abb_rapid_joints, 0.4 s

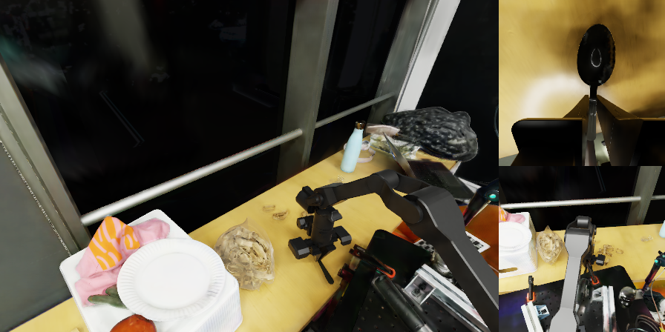R joints -19 152 104 -47 0 6, 414 -145 30, -8 3 -100, -43 -90 1, 7. Camera 230 356 698, 58 -59 -56, -70 -72 3
MoveAbsJ [-19.2,152.0,103.7,-46.8,-0.1,6.2], vmax, fine, tool0;
g_MoveTo 6.5;

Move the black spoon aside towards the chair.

MoveAbsJ [-19.9,153.1,116.9,-53.5,-0.9,8.5], vmax, fine, tool0;
g_MoveTo 2.4;
